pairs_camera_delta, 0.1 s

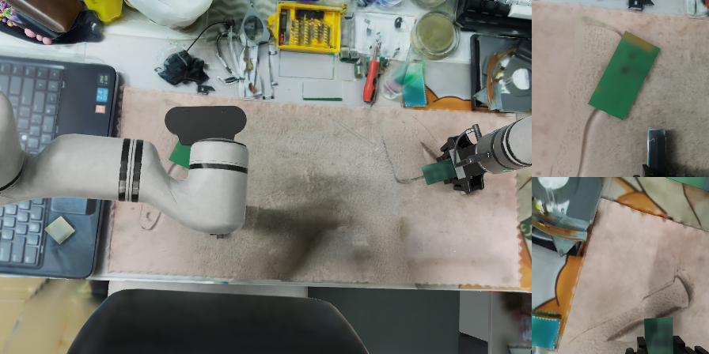R 296 -13 858, -11 13 99, 28 95 -10, 31. L -79 41 834, -11 12 99, 99 -1 11, 15. Camera 862, 10 -13 -99

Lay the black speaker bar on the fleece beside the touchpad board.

R: position x=+0 y=+0 z=+0 rotation rx=+0.1 ry=+0.0 rz=-0.1 grip=-7 | L: position x=+0 y=+1 z=+7 rotation rx=-0.2 ry=+0.3 rz=+2.1 grip=-15
